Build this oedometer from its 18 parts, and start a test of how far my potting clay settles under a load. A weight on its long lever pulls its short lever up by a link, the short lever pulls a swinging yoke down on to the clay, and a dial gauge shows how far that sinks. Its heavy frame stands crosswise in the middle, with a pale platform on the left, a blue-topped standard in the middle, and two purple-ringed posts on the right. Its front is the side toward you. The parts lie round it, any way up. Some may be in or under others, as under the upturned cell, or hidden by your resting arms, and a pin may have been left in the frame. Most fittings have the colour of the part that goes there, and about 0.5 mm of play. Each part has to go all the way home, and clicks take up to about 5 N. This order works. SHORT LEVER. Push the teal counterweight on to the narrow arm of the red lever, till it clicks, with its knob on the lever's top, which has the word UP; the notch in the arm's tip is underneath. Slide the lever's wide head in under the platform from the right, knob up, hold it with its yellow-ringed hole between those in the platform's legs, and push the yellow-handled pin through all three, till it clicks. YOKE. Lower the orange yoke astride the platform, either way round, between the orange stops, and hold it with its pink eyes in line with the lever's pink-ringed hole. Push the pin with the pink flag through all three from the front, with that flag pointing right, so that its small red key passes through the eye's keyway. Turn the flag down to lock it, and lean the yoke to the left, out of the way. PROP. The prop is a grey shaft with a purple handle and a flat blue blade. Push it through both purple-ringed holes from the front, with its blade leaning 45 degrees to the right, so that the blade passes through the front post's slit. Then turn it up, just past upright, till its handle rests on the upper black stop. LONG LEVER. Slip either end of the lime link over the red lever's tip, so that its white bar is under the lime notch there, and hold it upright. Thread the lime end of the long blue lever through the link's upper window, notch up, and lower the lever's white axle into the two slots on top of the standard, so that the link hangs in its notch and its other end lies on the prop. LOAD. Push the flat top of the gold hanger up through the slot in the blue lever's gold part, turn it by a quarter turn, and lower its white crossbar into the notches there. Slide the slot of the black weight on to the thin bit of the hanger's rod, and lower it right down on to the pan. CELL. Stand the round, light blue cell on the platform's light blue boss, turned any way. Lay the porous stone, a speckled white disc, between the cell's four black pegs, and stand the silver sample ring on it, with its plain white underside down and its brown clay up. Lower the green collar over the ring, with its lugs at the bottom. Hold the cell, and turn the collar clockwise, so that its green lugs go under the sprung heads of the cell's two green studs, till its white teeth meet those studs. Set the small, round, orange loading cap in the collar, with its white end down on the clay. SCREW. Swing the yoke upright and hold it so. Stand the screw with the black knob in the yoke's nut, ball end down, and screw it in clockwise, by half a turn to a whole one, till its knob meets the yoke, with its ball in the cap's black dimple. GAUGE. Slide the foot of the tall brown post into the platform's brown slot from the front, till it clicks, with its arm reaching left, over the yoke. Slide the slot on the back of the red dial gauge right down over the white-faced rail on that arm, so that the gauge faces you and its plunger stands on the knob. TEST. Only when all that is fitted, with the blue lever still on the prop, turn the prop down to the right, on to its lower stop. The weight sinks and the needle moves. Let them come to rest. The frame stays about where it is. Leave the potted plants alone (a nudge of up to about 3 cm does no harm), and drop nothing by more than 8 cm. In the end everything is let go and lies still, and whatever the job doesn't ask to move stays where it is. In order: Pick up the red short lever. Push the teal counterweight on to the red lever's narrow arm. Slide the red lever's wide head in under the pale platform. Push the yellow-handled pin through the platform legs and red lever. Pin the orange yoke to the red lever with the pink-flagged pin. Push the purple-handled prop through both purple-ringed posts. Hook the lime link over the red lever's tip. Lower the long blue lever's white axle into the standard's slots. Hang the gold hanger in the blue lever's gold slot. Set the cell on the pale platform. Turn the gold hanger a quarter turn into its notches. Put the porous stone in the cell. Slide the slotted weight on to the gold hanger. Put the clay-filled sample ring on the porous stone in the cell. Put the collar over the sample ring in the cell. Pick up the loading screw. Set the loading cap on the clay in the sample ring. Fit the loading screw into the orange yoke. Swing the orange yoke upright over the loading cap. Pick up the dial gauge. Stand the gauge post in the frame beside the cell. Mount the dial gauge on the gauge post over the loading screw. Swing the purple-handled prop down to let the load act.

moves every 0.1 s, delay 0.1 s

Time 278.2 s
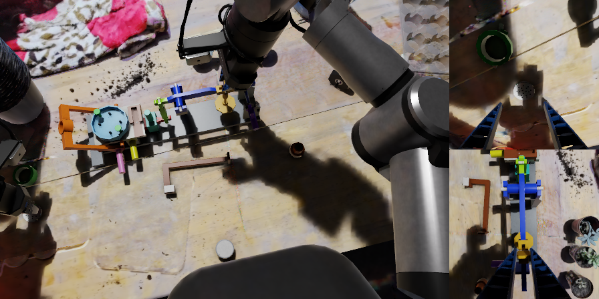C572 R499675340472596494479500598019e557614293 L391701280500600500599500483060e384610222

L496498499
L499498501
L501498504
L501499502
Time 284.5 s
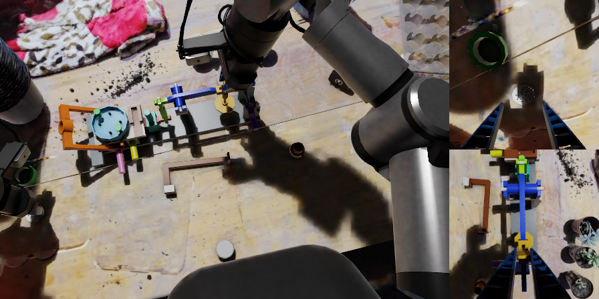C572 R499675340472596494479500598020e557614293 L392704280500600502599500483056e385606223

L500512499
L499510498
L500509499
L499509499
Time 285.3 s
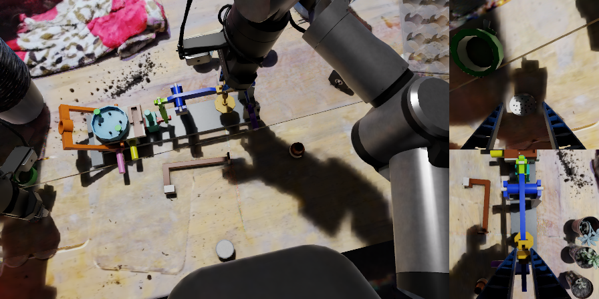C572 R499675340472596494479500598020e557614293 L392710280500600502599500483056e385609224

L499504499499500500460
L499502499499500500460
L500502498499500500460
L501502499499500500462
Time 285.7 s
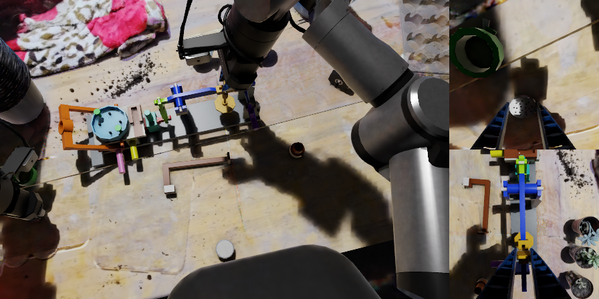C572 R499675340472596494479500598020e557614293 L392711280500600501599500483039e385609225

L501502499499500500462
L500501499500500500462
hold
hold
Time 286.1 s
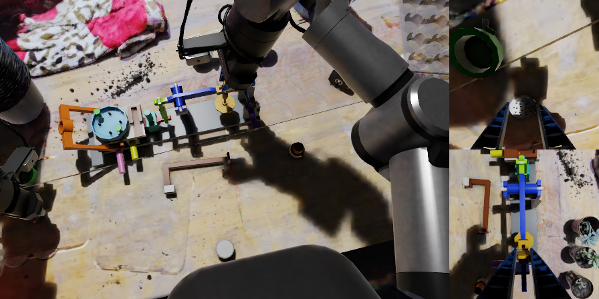C572 R499675340472596494479500598020e557614293 L392711280500600501599500483039e385610225

L500501499
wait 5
R500501500500500500514
R500501500500500500511
R500500500500500500509
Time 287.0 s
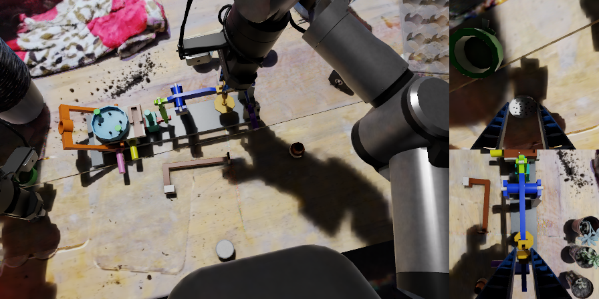C572 R499675340472596494479500598025e557614293 L392711280500600501599500483039e385610225

R497497499
R497497499
R498497500
R505486502501502501500 L500487500
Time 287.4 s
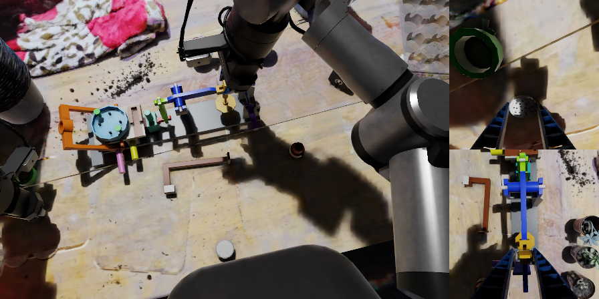C572 R499676339472596494478500598029e558614293 L392711280500600501599500483039e385609225

R512474503501504501500 L501474501500499500490
R523480505505513503500 L505459510502493500490
R530492505509521505500 L510453515501488500490
R538502503509524506500 L514451519501485500490
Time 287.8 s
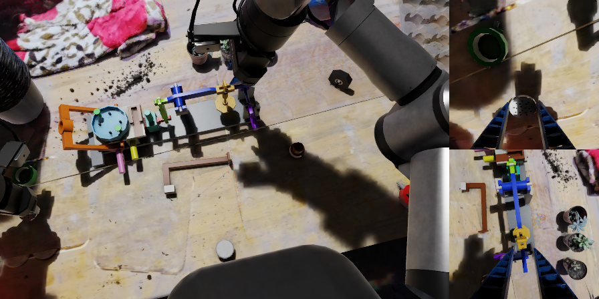C572 R505668341468595503493495600029e568612291 L393700280500600500600500490039e385605224

R538503502509525506500 L516450521502482500490
R538503503509525506540 L521454526502481499490
R537503502509525506540 L525459530501481499490
R538503502509526505530 L531469534501481500490
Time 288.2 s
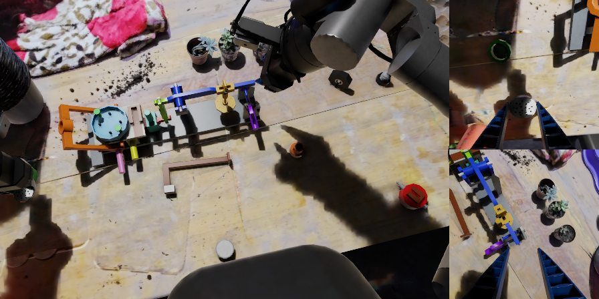C572 R519668344465589529532483593051e592614283 L400682288500600500598500518039e388601229

R538503501509525505511 L535476537501480500490
R537502501509525505500 L537486539501481500490
R537503500509525505500 L538491540501482500490
R534505500509524506500 L538498539500483500490
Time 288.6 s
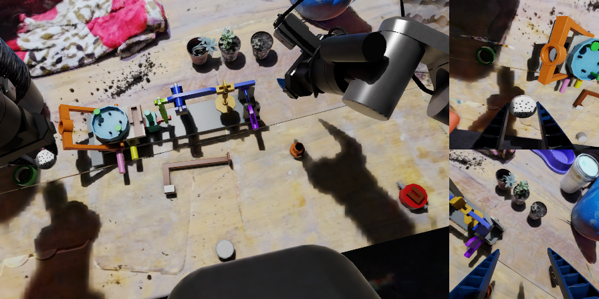C572 R535668346474581553567476570071e605612273 L414675303500600500588500547039e396601242

R534508500509525506500 L537502540500482500490
R530514500509525505500 L535508537501483500490
R527518499508525505500e502522496 L533512534501483500490
R522525497507525506500 L528517529500485500490
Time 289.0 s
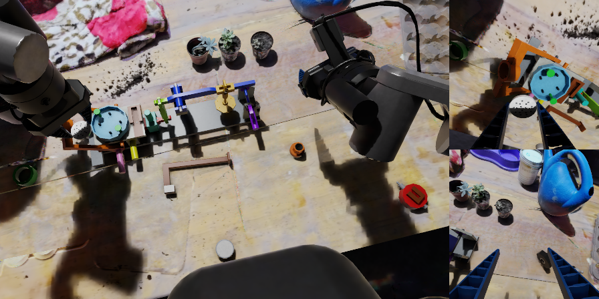C572 R548670349491569572590475535071e610615268 L428678318500600499573500568039e409604257

R519527498508525507500 L524520525500487500490
R515532497508525506500 L513521515500493500490
R514536496507525506500 L505521506
R510535497506522506500 L499513501
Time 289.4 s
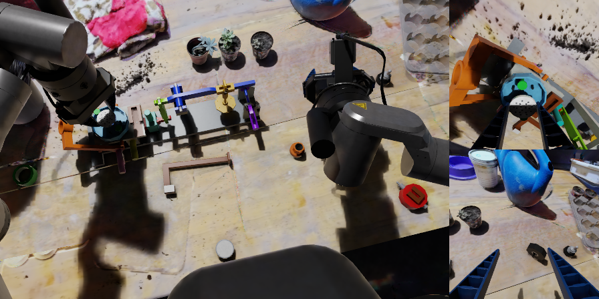C572 R557679350514559580598483495071e606629269 L435686326500600499562501578039e420609264

R510532497506520505500 L500504500
R508528498505518504500
R507525497504516504500
R506520498504513503500
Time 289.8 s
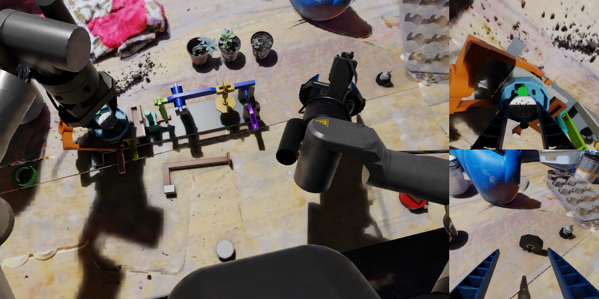C572 R561690350533553578594492466071e597642271 L435689326500600499562501578039e421611265

R506518498503511502500
R505517498503510502500
R505516499503510503500
R503511498501506502500
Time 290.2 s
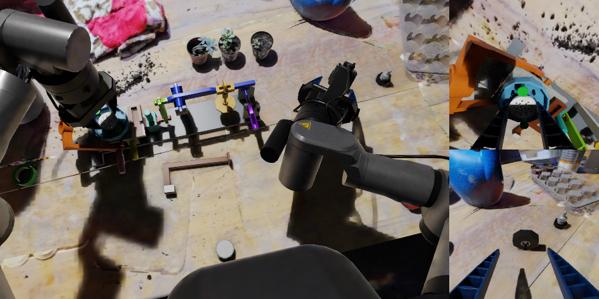C572 R564696350543550575587498451071e591649271 L435689326500600499562501578039e421611265

R501505498
hold
hold
L500502500502499501490
L500504500503499502490
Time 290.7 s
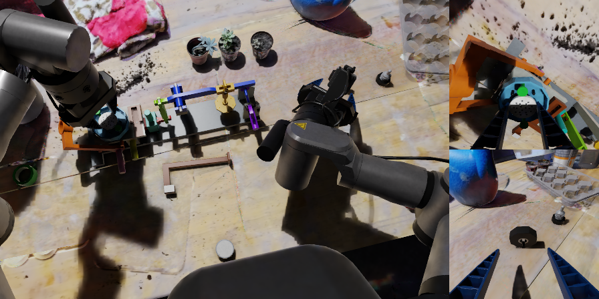C572 R564698350545550574585499448071e590650271 L435688327500600500562500578039e421611264

L500506498
L499506498
L499507498
L500508498
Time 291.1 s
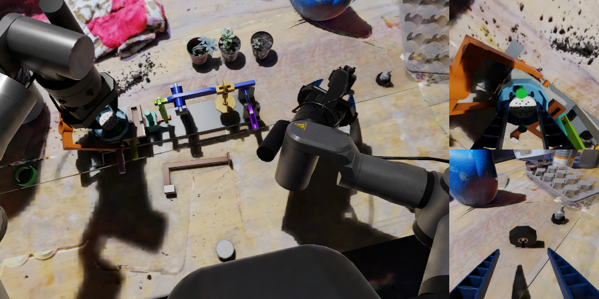C572 R564699350545550574585500448071e590650271 L435690327498600502562499579039e419611264

L500508498
L500500500
L500500500
L500499499
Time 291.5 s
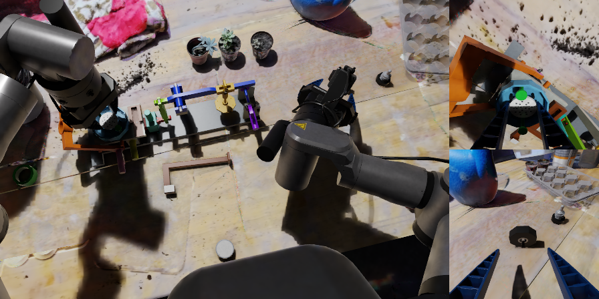C572 R564699350545550574585500448071e590650271 L435690327498600502562499579039e419611264

hold
hold
hold
hold
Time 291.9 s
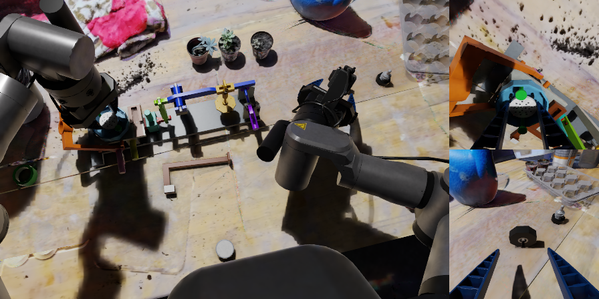C572 R564699350545550574585500448071e590650271 L435690327498600502562500579039e419611264

L500498499
L501497499
L501497500
hold
hold
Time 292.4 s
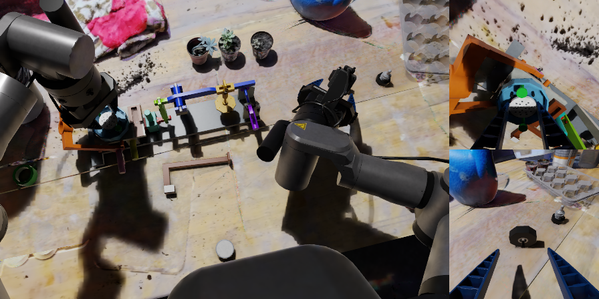C572 R564699350545550574585500448071e590650271 L435689327498600502562500579039e419611264

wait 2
L501502499499500499490
L501503499498500497490
L501505499497500497490
L501506499497500497490
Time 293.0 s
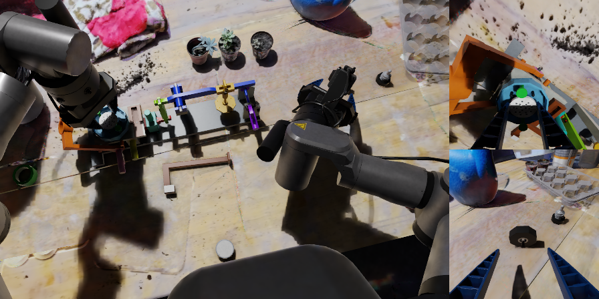C572 R564699350545550574585500448071e590650271 L435689327500600500562500579039e420611264

L502507499497500498490
L501507499
L501507499
L500506499
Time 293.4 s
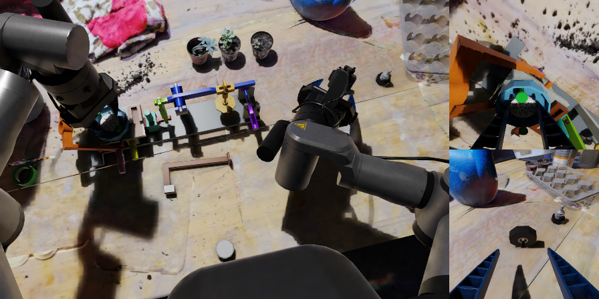C572 R564699350545550574585500448071e590650271 L436691326502600497562501579039e423613266

L501505499
L501503499
L501502499
L500502499
L500502499
hold
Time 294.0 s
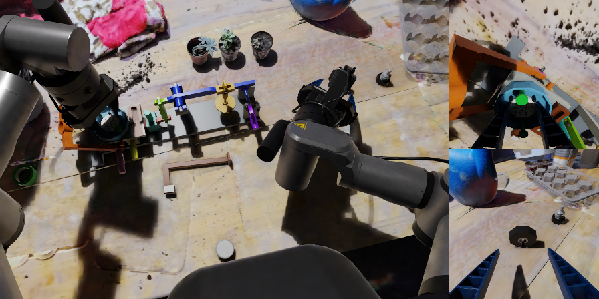C572 R564699350545550574585500448071e590650271 L436692326503600497562501579039e423614265

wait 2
R505506509
R509511516500501500500
R508508512
R505506510
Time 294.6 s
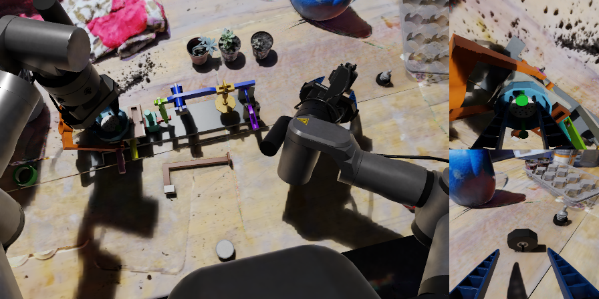C572 R567701353546550573585499447071e589651271 L436692326502600497562501579039e423614265

R505506512
R506505511
R505504509
R504504507
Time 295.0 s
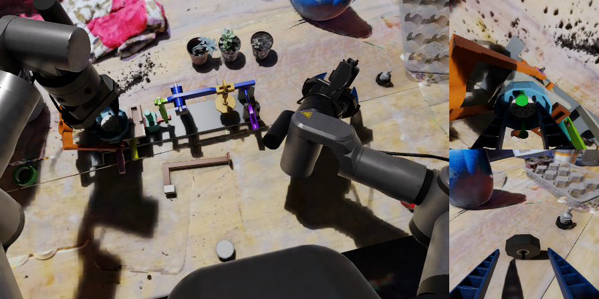C572 R569704357546550573585499447071e588651271 L436692326502600497562501579039e423614265

R503503506
R502503506
R502503506
R502502504
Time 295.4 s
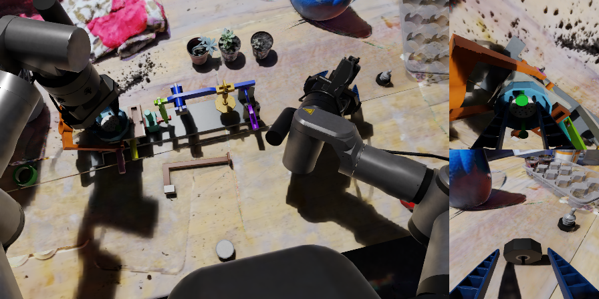C572 R570705359546550573585499447071e588651272 L436692326502600497562501579039e423614265

R501501504
R502502505
R501501504500500500460
R500500502500500500460
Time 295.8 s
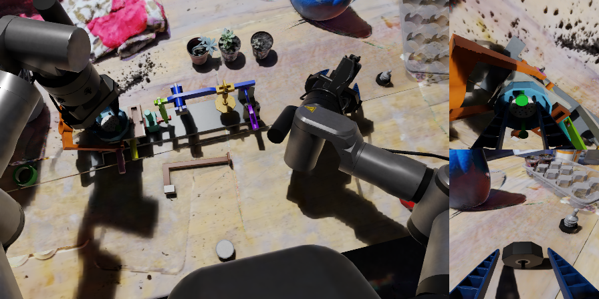C572 R571706360546550573585499447065e588651272 L436692326502600497562501579039e423614265

R499499501500500500460
R499499501500500500460
R499499501500500500460
R499499501500500500460
